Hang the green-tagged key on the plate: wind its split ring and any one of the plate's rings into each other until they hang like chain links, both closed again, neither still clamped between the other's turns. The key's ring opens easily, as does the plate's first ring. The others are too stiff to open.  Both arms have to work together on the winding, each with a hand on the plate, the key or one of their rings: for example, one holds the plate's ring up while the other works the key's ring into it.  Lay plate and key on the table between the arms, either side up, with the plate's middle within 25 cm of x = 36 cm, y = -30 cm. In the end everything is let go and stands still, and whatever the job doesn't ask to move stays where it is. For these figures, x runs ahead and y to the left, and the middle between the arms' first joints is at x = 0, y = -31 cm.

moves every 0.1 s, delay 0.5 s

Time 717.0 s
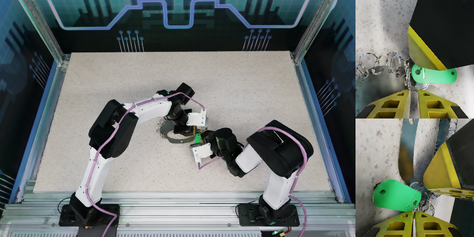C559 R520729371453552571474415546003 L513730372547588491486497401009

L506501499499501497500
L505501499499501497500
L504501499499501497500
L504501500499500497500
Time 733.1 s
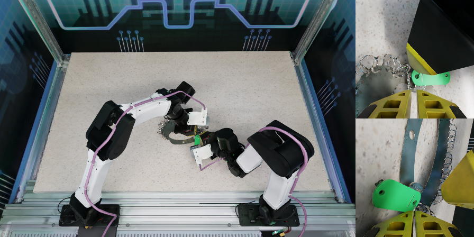C559 R519730369449553568474415546003 L513726369548587489486496401007

L498500503
L499499503
L501498501
hold
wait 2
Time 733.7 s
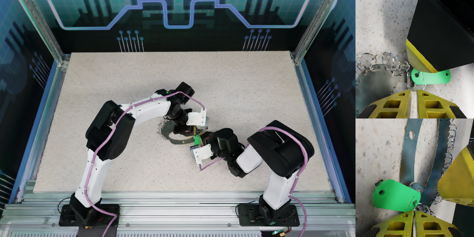C559 R519730369449553568474415546003 L512727369548587490486496401007

hold
hold
R502500501500501500498
R503500502501502499498
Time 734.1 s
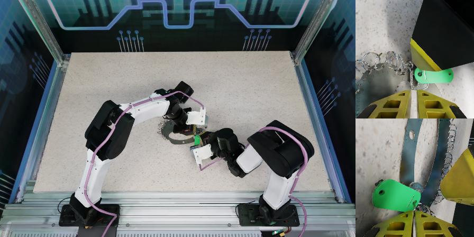C559 R519730369449553568474415546003 L512726370549587490486497401007

R504500503
R505500503501503499498
R505500503501503499498
R506500503501503499498
R506500503501503499498
R506500503501503499498
R506501503501503499498
R506501502
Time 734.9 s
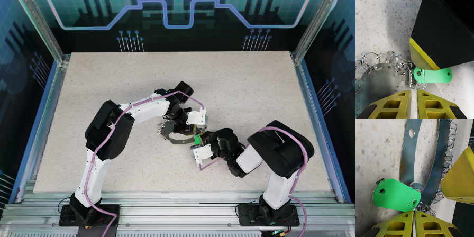C559 R520730369450553569474415546003 L512726370549587490486497401007

R505501502
R504501501
R504501501
R504501501
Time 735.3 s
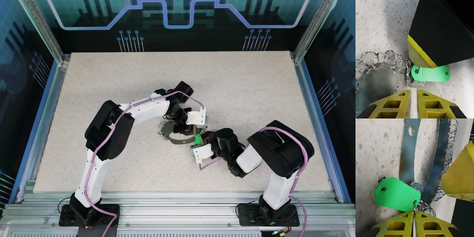C559 R521730370452553570474415546003 L512726370549587490486497401007

R504501501
R503501501
R503501501
R502501501
R502502501
